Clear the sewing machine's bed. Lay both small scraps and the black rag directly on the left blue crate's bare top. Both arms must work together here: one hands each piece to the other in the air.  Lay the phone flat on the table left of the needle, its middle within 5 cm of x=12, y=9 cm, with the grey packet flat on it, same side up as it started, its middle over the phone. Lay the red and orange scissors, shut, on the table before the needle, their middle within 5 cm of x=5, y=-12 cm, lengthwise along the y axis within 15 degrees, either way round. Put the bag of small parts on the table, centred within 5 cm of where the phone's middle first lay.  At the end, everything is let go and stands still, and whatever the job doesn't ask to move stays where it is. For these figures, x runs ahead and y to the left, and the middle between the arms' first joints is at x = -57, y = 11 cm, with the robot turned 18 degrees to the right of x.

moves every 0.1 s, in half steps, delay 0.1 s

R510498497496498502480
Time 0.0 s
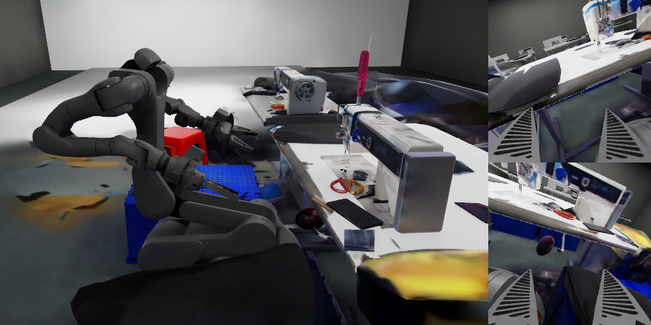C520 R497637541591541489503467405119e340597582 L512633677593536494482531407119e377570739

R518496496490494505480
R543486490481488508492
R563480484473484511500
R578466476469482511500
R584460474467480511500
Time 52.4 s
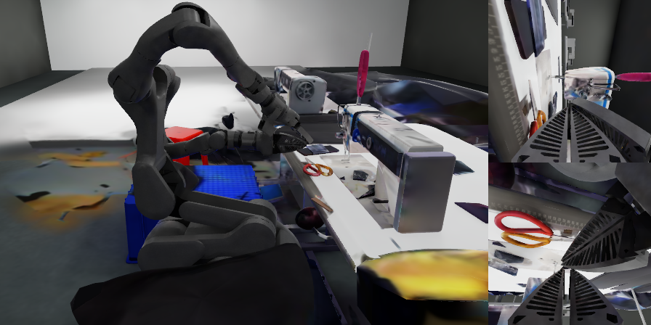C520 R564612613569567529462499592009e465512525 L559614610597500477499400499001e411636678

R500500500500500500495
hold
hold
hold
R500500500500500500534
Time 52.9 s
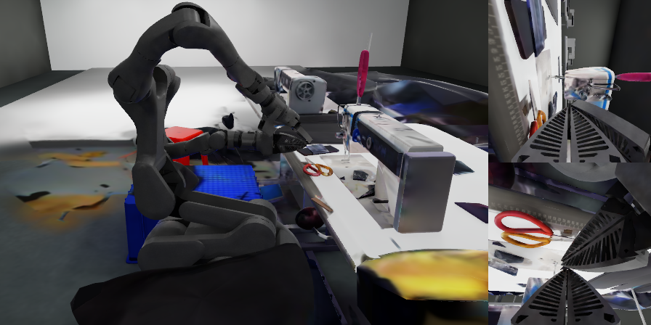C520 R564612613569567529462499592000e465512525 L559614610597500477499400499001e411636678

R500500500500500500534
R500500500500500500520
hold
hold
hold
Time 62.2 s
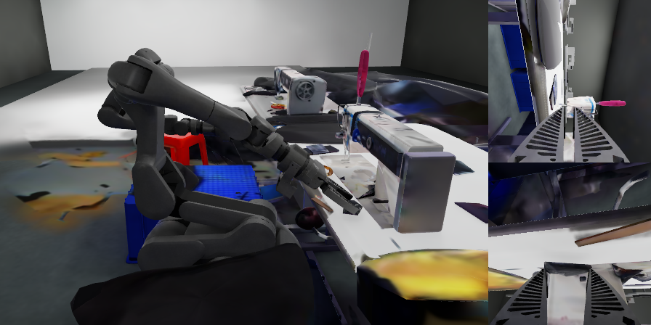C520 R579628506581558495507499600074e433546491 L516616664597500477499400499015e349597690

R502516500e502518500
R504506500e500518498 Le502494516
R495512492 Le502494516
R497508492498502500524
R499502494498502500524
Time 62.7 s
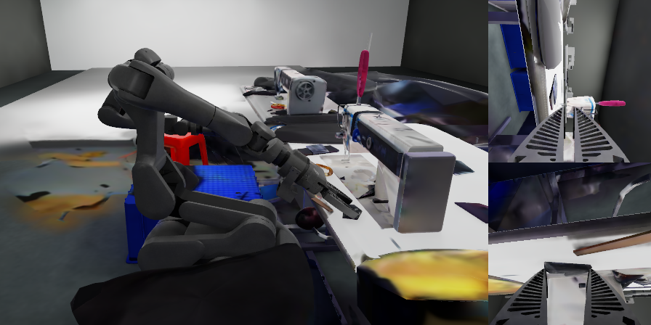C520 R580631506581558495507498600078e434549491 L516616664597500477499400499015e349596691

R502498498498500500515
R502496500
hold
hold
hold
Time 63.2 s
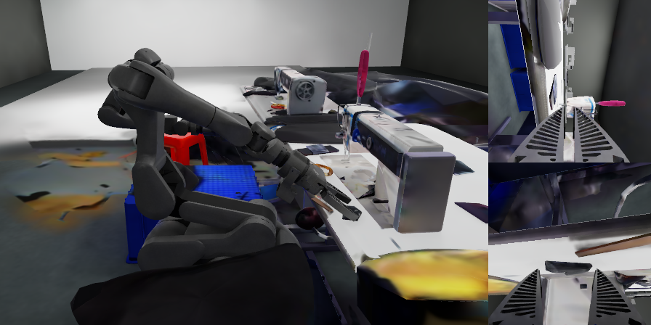C520 R580631506581558495507499600096e434549491 L516616664597500477499400499015e349596691

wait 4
R502496500
R502494500
R500486500
R500476500
R502474522500490502460
R502474544498480504460
R506478578495464509460
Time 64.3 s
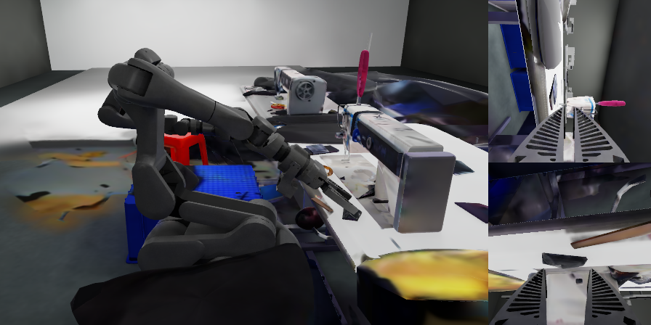C520 R580628509580559498502500600064e435546491 L516616664597500477499400499015e349596692

R507482606493452513478
R508484622491446515487
R509490630490442517500e572468535
R506498638490436519500e589476547
R496516641490436521500
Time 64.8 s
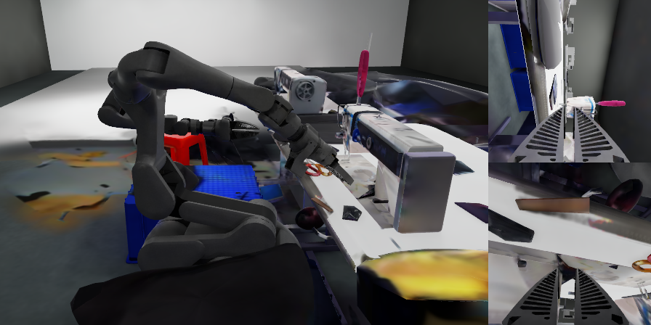C520 R582621539567568530456504590029e447538498 L516616664597500477499400499015e349596692

R501514635490440519500
R507510630490442517500
R516520603491454515500
R525528584493466511500
R527538552497482506500
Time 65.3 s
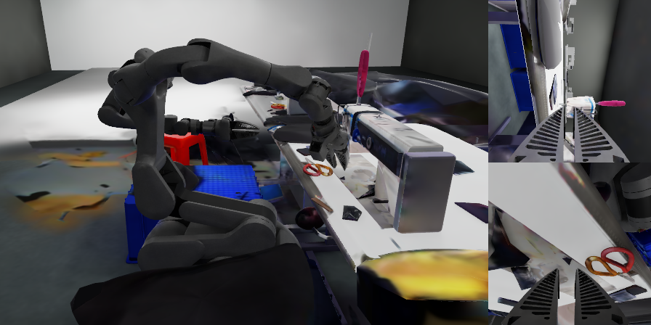C520 R584622569536579549419500559029e471537517 L516616664597500477499400499015e349596692

R529540531498492502500
R520536514
R511524511
R505514506
R500506504e504516504
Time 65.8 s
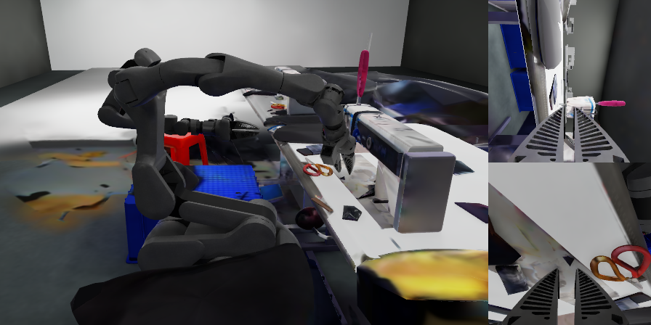C520 R590628574532581550416500554029e480546527 L516616664597500477499400499015e349596692

R498504502
R493508495
R494508497
R496504498
hold
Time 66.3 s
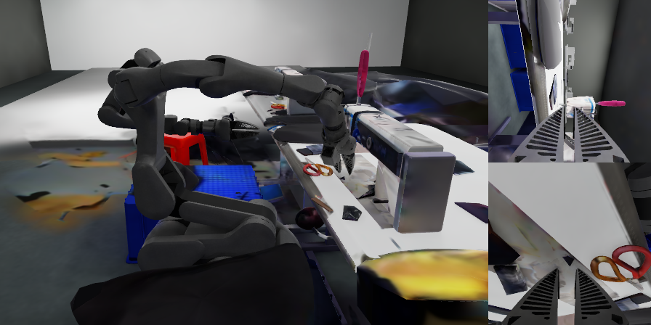C520 R590629575532581550416500554029e480548528 L516616664597500477499400499015e349596692

hold
R498504502
R496508502502498502500
R496512504
R498512504
R499506506
R500506504
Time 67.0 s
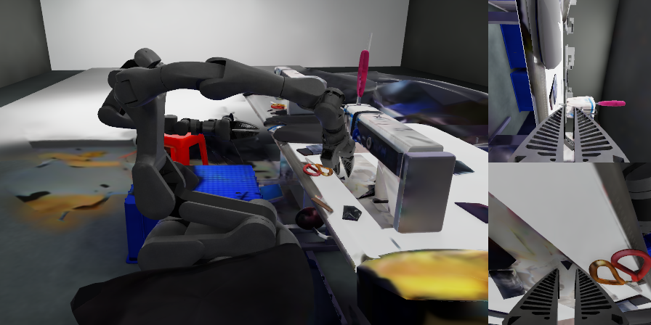C520 R589631575530580551415498553029e480550528 L516616664597500477499400499015e349596692

R502508502
R502508502
R502506502
R502504502
R502502502
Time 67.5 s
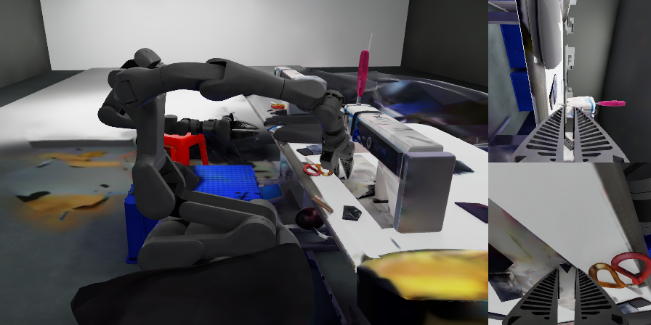C520 R588632575530580551415498553029e480550527 L516616664597500477499400499015e349596692

R502502502
R502502502
R502502502
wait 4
R500504502
R500504502
R500504502
R500504502
R500504502
R500504502
R500504500
R498504502
R498504502
R500504500
R500504502
R498504502
R498504502
R498504500
R498504502
R500502502
hold
R498502502500500500495
R498502500500500500495
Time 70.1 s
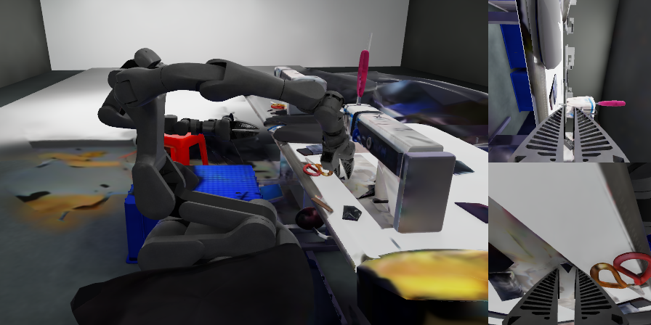C520 R589633575531580551415499553028e480551527 L516616664597499477499400499015e349596692

R498502500500500500494
R496500502500498500494
R496498500500498500494
R498498500498500502494
R498498498498500502494
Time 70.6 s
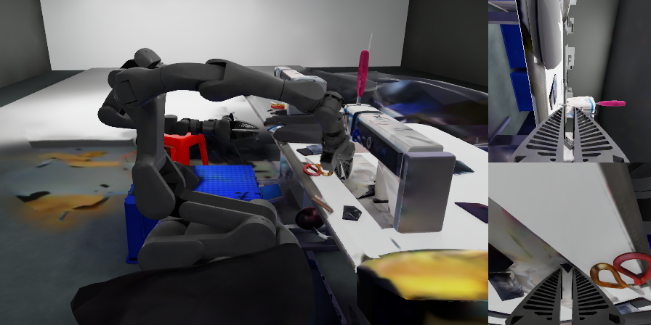C520 R589633576531580552415499553017e480550527 L516616664597499477499400499015e349596692

R500498498500500500494
R500500496500500500495
R500498498500500500495
R502498500500500500495
R500500500500500500495
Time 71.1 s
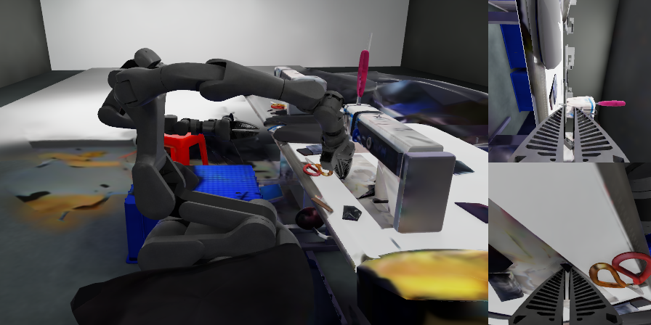C520 R589632575531580551415498553007e480550527 L516616664597499477499400499015e349596692

R500502500500500500495
R500500500500500500507
hold
hold
hold
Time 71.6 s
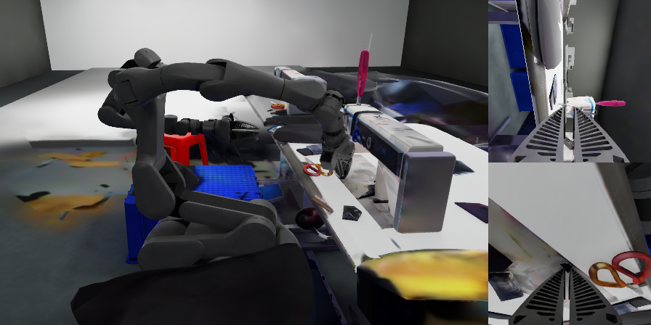C520 R589632576531580552415498553007e480550527 L516616664597499477499400499015e349596691

R500496498
R498494498
R494484497 L509500485
R494472497 L517500470
R484460502 L538496438
R475452507 L555494412
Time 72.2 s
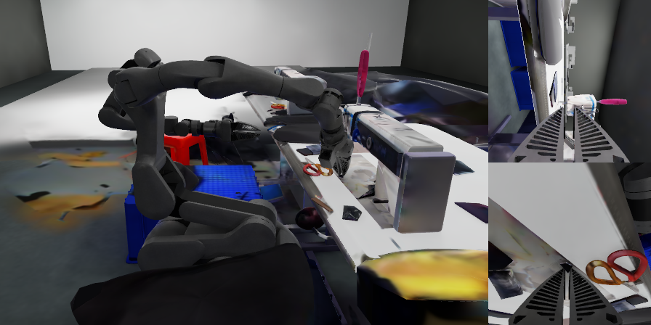C520 R587630576530580551415498553007e478547525 L518616659597500477500400500015e352600689

R463446530500512498500 L572488394e574596454
R457444551500522498500 L581488383e591600449
R444446578500532500500 L581486385
R467464552500522500500e479466486 L552488438e568554477
R480486518e491492493 L521490488e536526518
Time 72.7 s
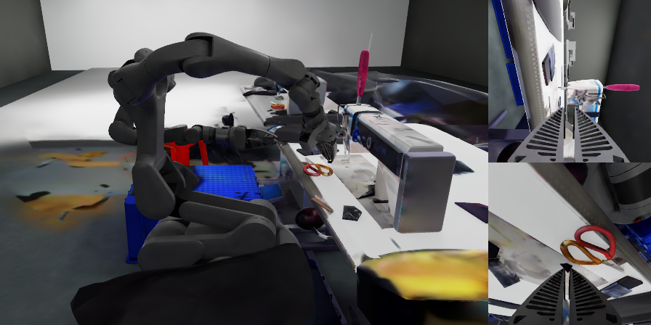C520 R578620587539580545425499566007e471533518 L534615631597500477500400499015e369620677

R497498494e498500496 L504498502e520512534
R478486538500518500500 L531500449
R478486540500518500500e494484501 L531500449e551532485
R480490524e496492500 L519492484e537520512
R498496500e498498498 L504496504e523510532
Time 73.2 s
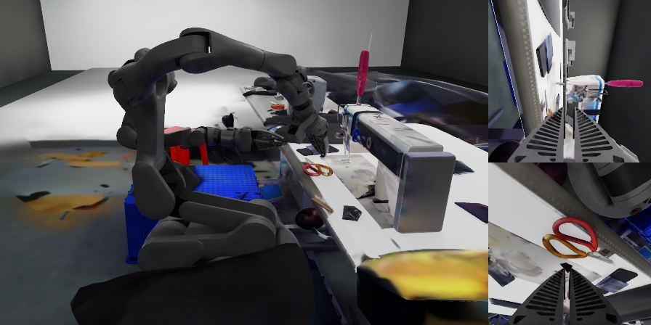C520 R574618592543580541431499573007e470530518 L538615624597500477500400500015e378626678

R500494502e500498500 Le521508530
R500494502e500498500 Le521508530
R498494502e500498500 Le523508530
R486486538502518500500 L532500461
R480486544500522500500 L532500461
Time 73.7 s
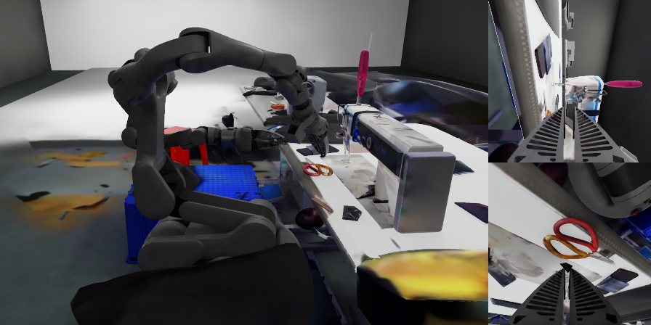C520 R574617593544580540434499575007e470530518 L540615622597500477500400499015e383628684

R480496524498506500500e501490506 L519492486e534514503
R496500502e500496502 L504498504e525506528
Re500500502 Le528506535
Re500500500 Le530504537
R486490540500518500500 L530500463
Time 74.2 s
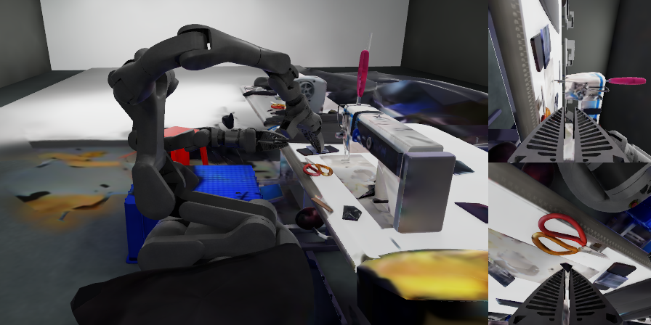C520 R571616598546580537439499579007e470528519 L543614619597499477499400500015e391632683

R482490542500522500500 L530500463
R472486557500520500500 L540492474
R485490534500516498500e506488518 L525498489e542510502
R479486550500518498500 L534496482
R482488542500520500500 L533500487
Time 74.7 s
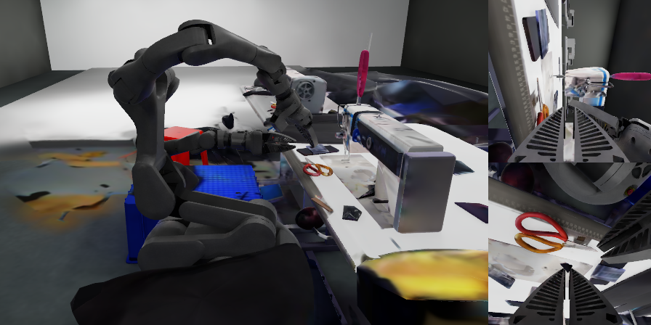C520 R567614607552580528454499589007e471525523 L550615612597500477499400499015e400635679

R484490542500512500500 L525498493
R494494519498506498500 L512500499
R499496508 L504502502
R500498504
hold
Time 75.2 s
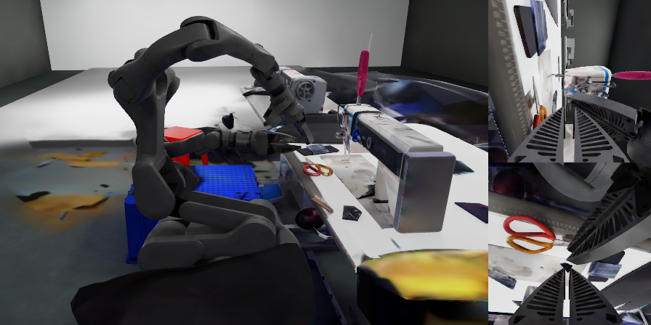C520 R565612613555580523462500592007e473523527 L554614610597499477499400499015e405636678

hold
hold
hold
hold
hold
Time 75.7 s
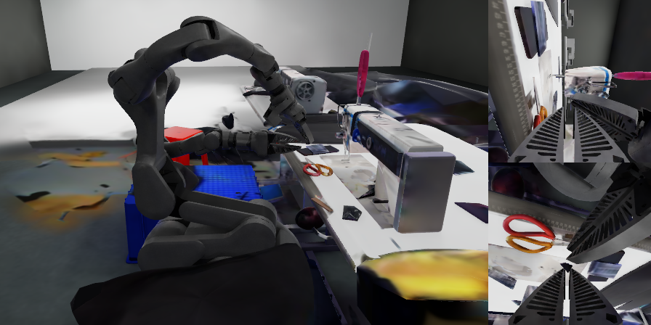C520 R565612613555580523462500592007e473523527 L554614610597499477499400499015e406636678

hold
L508496499
L514492499500502502500
L520492498
L524490496
L524494496502500498496
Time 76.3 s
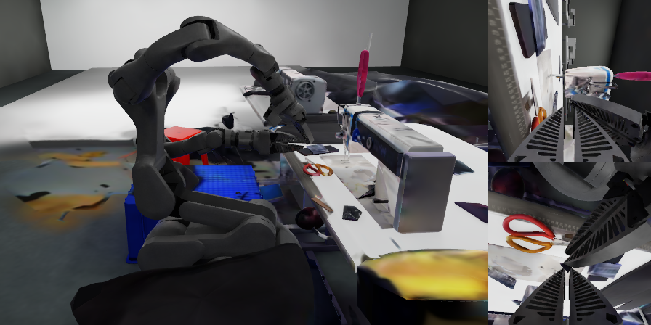C520 R565612613555580523462500592007e473523527 L557614610597501477500400499015e409636678

L520496496
L514496497
L508496497
L504496500500500500495
L502498500500500500495
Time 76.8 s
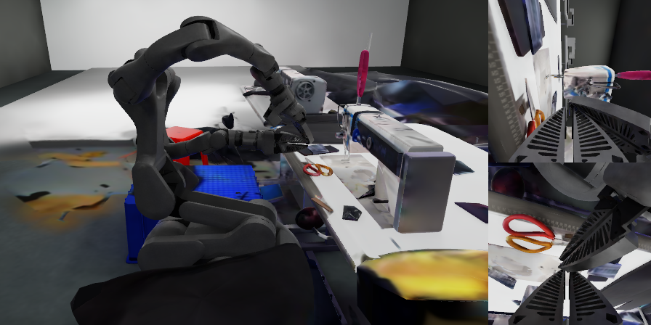C520 R565612613555580523462500592007e473523527 L560614609597500477500400498008e412636677

L502498500500500500496
R500500500500500500496
hold
hold
L500498502500500500507
